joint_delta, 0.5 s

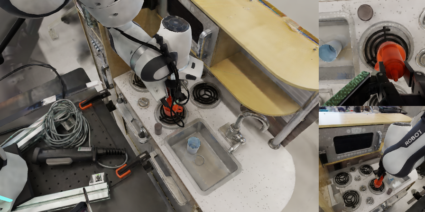R joints 3 42 1 -120 -5 163 8, 555 45 113, -1 0 -100, -1 100 0, 32. Camera 266 -373 883, 26 46 -85, 87 -50 0

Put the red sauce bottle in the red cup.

R503524496519498508501469
